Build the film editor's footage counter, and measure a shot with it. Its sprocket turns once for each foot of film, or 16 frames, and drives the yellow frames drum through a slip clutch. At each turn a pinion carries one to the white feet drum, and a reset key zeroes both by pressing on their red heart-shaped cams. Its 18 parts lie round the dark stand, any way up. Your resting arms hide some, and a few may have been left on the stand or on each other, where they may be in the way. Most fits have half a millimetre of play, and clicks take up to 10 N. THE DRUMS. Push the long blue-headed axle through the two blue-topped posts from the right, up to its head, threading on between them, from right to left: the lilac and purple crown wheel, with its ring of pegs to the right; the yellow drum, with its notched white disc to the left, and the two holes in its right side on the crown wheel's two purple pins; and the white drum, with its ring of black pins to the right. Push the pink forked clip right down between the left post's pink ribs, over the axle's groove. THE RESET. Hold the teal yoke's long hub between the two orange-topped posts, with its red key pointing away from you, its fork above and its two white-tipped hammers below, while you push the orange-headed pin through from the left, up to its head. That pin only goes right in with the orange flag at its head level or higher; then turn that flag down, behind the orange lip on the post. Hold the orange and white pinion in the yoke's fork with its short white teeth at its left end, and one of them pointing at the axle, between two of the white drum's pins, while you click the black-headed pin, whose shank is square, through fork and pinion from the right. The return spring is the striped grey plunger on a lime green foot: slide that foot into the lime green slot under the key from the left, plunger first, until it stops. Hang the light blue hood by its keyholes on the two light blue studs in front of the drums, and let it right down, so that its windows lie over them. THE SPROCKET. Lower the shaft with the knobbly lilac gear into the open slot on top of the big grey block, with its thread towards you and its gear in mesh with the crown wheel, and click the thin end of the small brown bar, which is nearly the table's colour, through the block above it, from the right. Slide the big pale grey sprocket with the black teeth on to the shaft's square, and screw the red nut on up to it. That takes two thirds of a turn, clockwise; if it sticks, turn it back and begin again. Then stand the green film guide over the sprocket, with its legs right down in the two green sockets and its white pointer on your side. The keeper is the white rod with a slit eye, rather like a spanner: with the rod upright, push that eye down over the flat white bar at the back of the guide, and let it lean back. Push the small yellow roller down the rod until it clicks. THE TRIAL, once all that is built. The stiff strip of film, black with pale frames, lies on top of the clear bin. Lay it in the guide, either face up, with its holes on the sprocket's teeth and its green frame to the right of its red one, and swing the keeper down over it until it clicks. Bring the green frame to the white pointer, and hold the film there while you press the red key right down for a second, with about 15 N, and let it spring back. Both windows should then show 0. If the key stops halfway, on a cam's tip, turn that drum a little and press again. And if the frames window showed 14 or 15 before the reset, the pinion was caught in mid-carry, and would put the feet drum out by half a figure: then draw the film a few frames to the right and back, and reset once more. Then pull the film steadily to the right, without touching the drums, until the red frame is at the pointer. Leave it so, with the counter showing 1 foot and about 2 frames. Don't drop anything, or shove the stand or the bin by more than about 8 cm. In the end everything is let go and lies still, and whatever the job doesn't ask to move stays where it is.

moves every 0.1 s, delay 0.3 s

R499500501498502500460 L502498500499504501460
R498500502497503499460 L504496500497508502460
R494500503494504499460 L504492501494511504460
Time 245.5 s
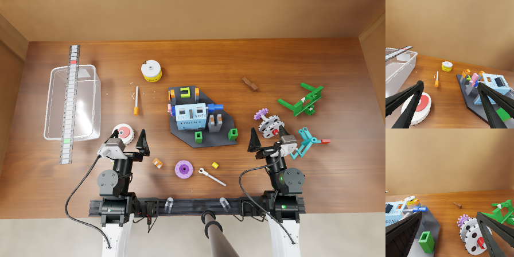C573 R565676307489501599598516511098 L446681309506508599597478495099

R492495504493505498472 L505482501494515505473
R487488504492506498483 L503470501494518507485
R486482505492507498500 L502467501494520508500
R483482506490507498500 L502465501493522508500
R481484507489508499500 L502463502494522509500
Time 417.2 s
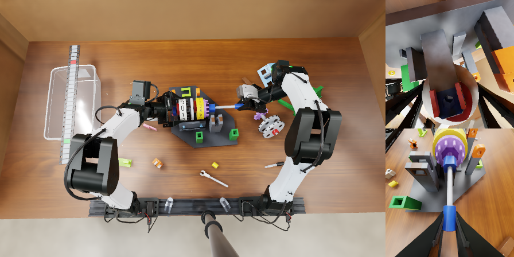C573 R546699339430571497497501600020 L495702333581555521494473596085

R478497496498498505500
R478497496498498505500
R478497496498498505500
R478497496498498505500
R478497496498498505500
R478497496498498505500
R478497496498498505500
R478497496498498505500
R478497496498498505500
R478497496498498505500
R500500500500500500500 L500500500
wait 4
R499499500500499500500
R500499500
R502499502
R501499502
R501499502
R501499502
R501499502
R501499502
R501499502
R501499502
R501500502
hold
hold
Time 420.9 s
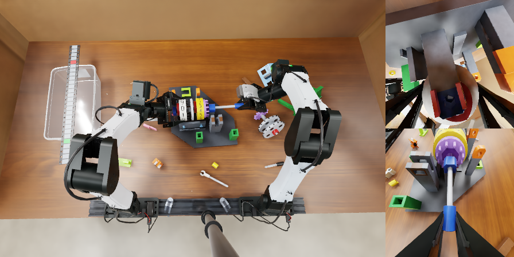C573 R546699340430571496495501600020 L495702333581555521494473596085

R487495497499498505500 L502497500
R488496497499499505500 L501497501
R490496497499499504500 L501498502
R491496497499499504500 L501498502
R491496497499499504500 L500499502
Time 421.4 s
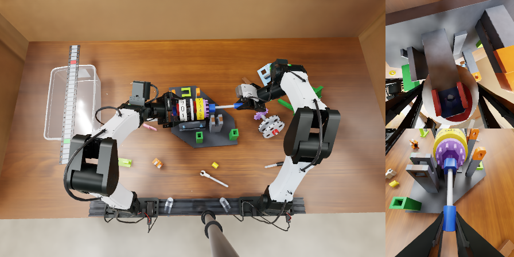C573 R545698340430571495494501600020 L495702332581555521494473596085

R491496497500499504500 L500499501
R492496497500499504500 L501499500
R492497497500500503500
R494497498 L501498500
R498499498 L501498501
R499499498 L501498501
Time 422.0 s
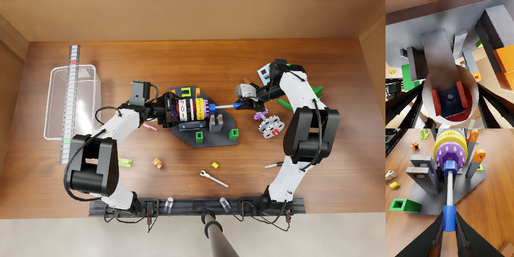C573 R544698340429570495494501600020 L495702332581555521494473596085

R499499498 L501498501
R500499498 L501498501
R501499499 L501498501
R501499499 L501498501
R502499499 L501498501
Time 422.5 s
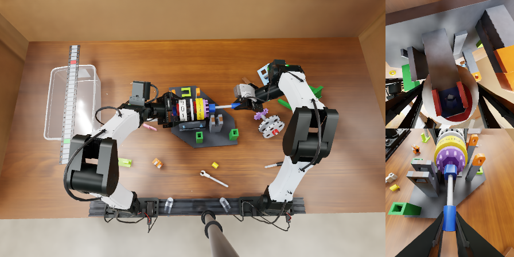C573 R543698339427568495494501600020 L495702332581555521494473596085

R502499499 L501498501
R502499499 L501498501
R502499499 L501498501
R501499499 L501498501
L501498501
L501498501
L501498501
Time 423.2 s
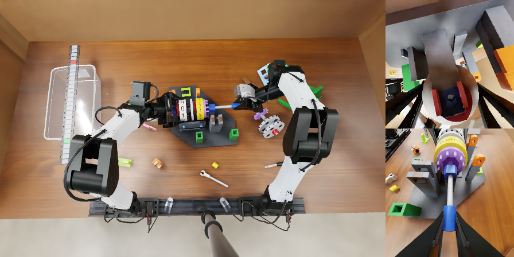C573 R543698339427568495494501600020 L495702332580556521494473596085

L501498501
R499499500500499500500
R497499500 L501498500
R495499501501500501500 L501498501
R493499500 L501498501
R491499500500500502500 L501499501
R489499500499500503500
R487499500499500504500
R486499500499500504500 L501500500
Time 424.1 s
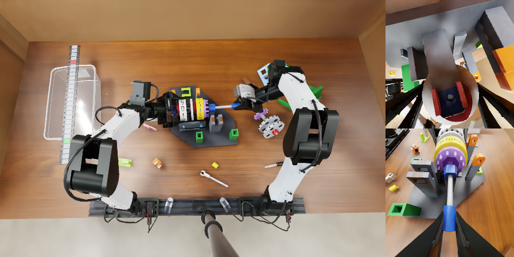C573 R543698339427569496495500600020 L495702332580556521494473596085

R487499500500500504500 L501499499
R488499500500500504500 L501499499
R488499500500500504500
R487499500499500505500
R485500500499500505500
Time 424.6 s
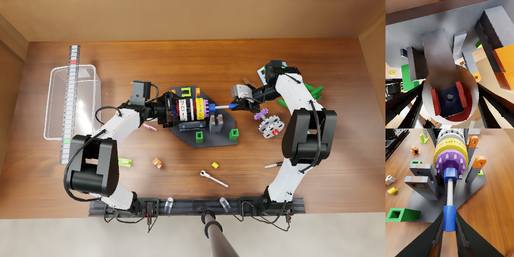C573 R540698339427568496495500600020 L495702332580556521494473596085

R484500499498499505500 L501499500
R485499499498499505500
R486499500499499505500
R487499500499499505500
R487499499499499505500
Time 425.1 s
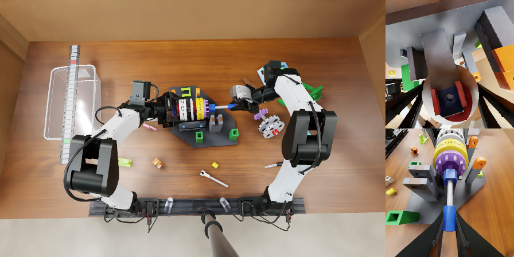C573 R539698339427568497496500600020 L495702333580556521494473596085

R488499500499499505500
R489499500499499505500
R493499500498500504500
R495499500498500504500
R495499500499500504500
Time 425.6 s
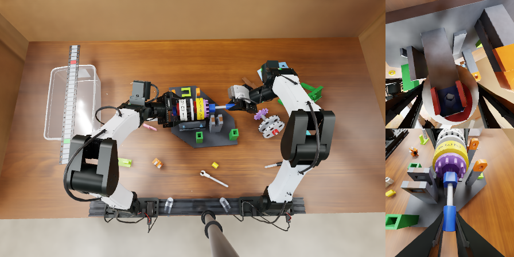C573 R537698339426568496495500600020 L495702332580556521494473596085

R495499500499500504500
R496499500499500504500
R497499500499500503500
R498499500
hold
hold
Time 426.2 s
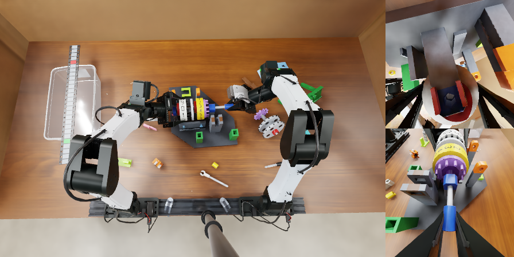C573 R536698339425566495495501600020 L495702332581555521494473596085

hold
R498499500
R495499500500500501500
R493499500500499502500
R491499499 L500501500
R491499499500499503500 L501500499
R492499498
R494499498 L500499499
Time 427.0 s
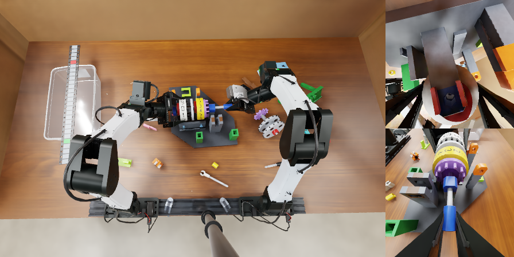C573 R535698339424564495494501600020 L495701332581555521494473596085

R496499498
R498499499 L500499501
R498499499 L499499502
R499499499 L499500502
R499499499 L499500502
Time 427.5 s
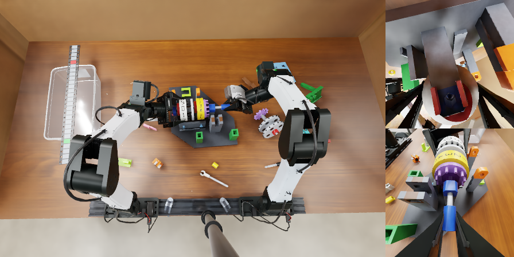C573 R533698338422563494494501600020 L495701332581555521494473596085

R499499499 L499501501
L499501500
L499500500
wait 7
R498499500
R496499501500501500500 L500499500
R494500501 L499499500
R495500501 L499499501
R498500501 L499500501
R498500501500501499500
R498500501
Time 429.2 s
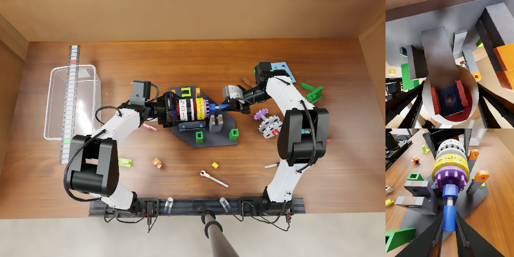C573 R530698338421561494493501600020 L495701332581555521494473596085

R498500501 L499501500
R497500501 L499500500
R497500501
R498500501501501497500
R498500501502501497500 L499499500
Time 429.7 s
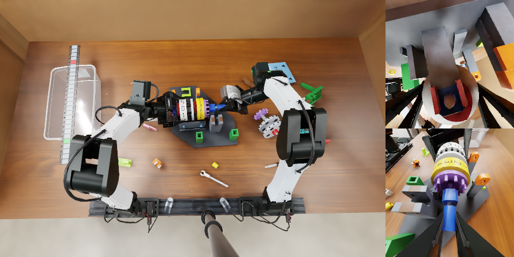C573 R528698338420560494494502600020 L495701332581555521494473596085

R498500500502501497500
R497500500501501497500 L499499501
R497500500
R497500500
R497500500
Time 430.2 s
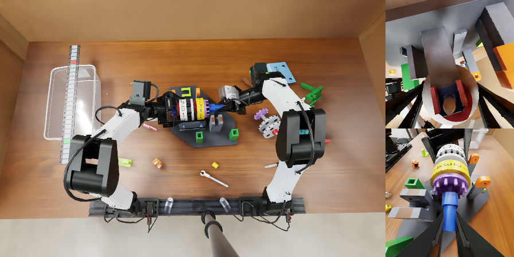C573 R527698338420559494494501600020 L495701332581555521494473596085

R497500500
R497500500
R497500500
R497500500
R497500500
R497500500
R497500500
R497500500
R497500500
R497500500
R497500500 L500500500500500500514
R497500500 L500500500500500500513
R497500500 L499503499499500501507
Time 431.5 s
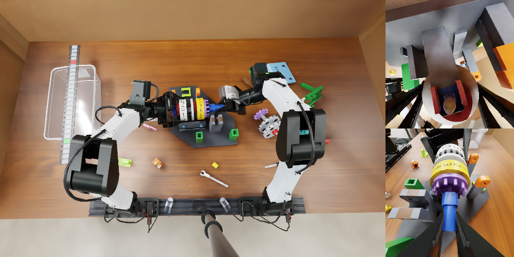C573 R527698338420559495495502600020 L495701332581556521494473596085

R497500500 L497511497497499502500
R497500500 L497512498497499503500
R497500500 L497512498497499503500
R497500500 L497512498497499502500
R497500500 L497511499498499502500
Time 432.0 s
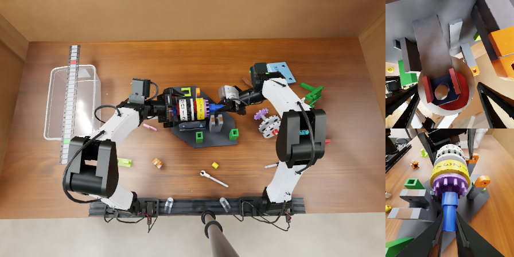C573 R527698338420559495495502600020 L496698333582553521495471596097

R497500500 L491506494497500502500
R497500500 L485501490496500502500
R497500500 L481496491
R497500500 L480488495502501501500
R497500500 L480486495503504502500
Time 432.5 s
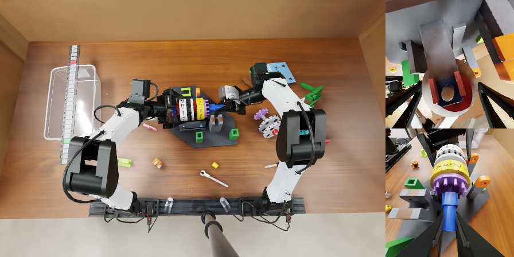C573 R527698338420559495495502600020 L495700331581555519495475597097

R497500500 L480488493503506504500
R497500500 L475492498505509507500
R497500500 L470497500505512511500
R497500500 L463506502505514515500
R497500500 L459515503504516518500
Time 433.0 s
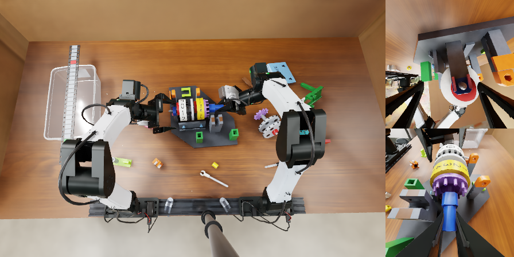C573 R527698338420559495495502600020 L486700326578561512498483599097

R497500500 L470513504505513514500
R497500500 L468514505505513515500
R497500500 L464515502502513516500
R497500500 L470513503501510513500
R497500500 L469514503501510513500
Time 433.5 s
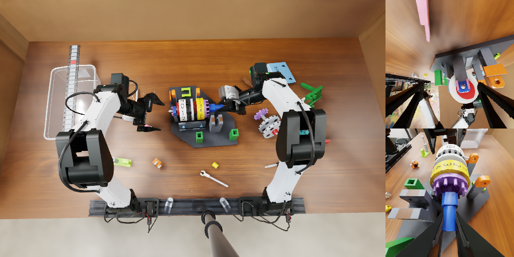C573 R527698338420559495495502600020 L472702324567574499517486598097

R497500500 L471513501500509513500
R497500500 L470513502499509513500
R497500500 L478510501500506510500
R497500500 L481509502500506508500
R497500500 L482507501499505507500
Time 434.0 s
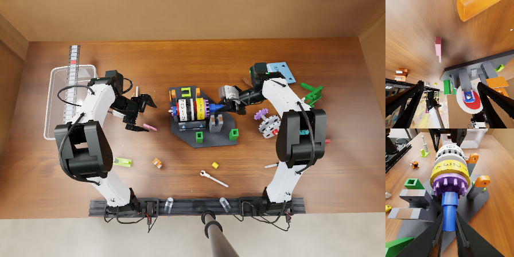C573 R527698338420559495495502600020 L460707324554583490530492595097

R497500500 L482508502499504507500
R497500500 L483507501499503507500
R497500500 L486506501499503506500
R497500500 L486506502499502506500
R497500500 L487506502499502505500
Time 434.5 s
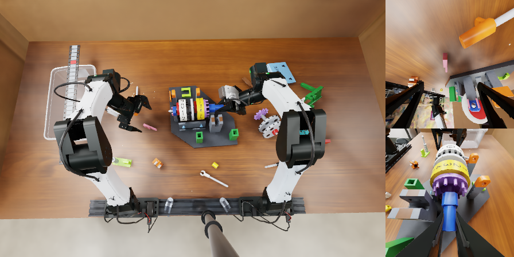C573 R527698338420559495495502600020 L455709323547587486536495593097

R497500500 L487506502498502505500
R497500500 L489505502498501504500
R497500500 L492504502499501503500
R497500500 L494503501
R497500500 L495502501
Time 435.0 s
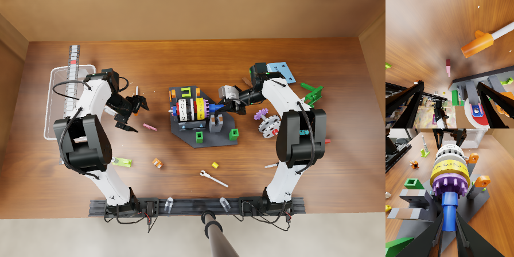C573 R527698338420559495495502600020 L451710324542589484540497592097

R497500500 L496502502
R497500500 L496502501
R497500500 L497502501
R497500500 L498501500
R497500500
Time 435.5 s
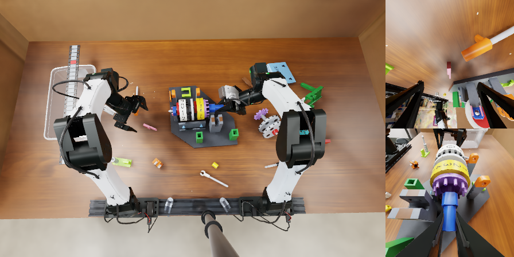C573 R527698338420559495495502600020 L450711324541590484540498591097

R497500500
R497500500
R497500500
R497500500
R497500500
R497500500 L504511501501500499495
R497500500 L507520501501500499495
R497500500 L508522498500500498494
R497500500 L510523489497500498494
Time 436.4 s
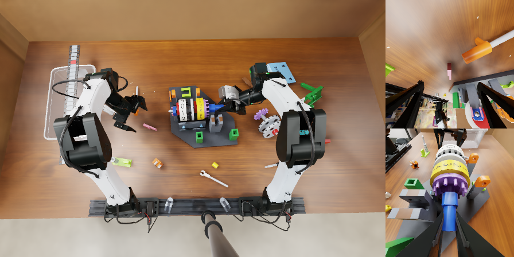C573 R527698338420559495495502600020 L449711324540590483540499592096

R497500500 L511521488497500498494
R497500500 L512519488496500498494
R497500500 L513516488496500498494
R497500500 L513513489496500498494
R497500500 L513512489496500498494
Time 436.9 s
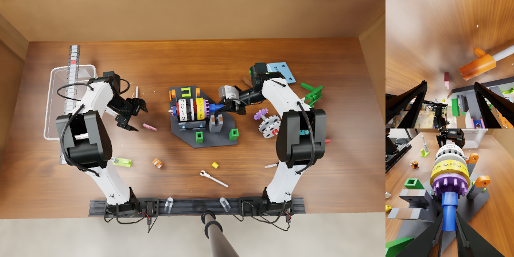C573 R527698338420559495495502600020 L449718325540591486540496591084

R497500500 L513512489496500498494
R497500500 L513513488496500498494
R497500500 L513512487496500498494
R497500500 L512510488496500498494
R497500500 L511507490497499498494
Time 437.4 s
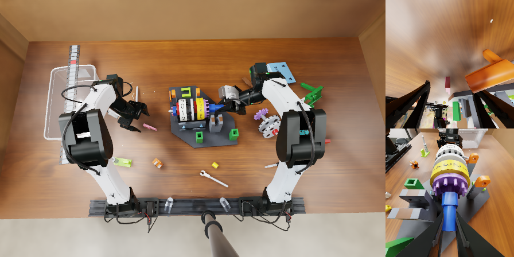C573 R527698338420559495495502600020 L451722324540591485541498591072

R497500500 L510506491497499498494
R497500500 L510505491497500498494
R497500500 L510505492497500498494
R497500500 L510505492498500498494
R497500500 L508504493498500498494
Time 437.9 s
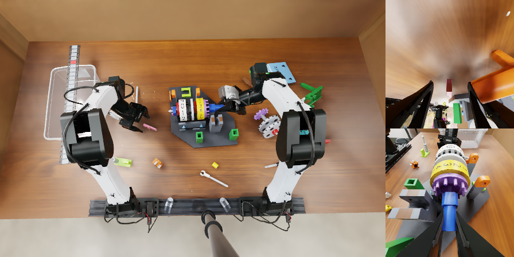C573 R527698338420559495495502600020 L451723323540590484541498591062

R497500500 L505501496499499499494
R497500500 L502499499500499499494
R497500500 L501499500500500500494
R497500500 L500499500500500500494
R497500500 L500499501501500500494
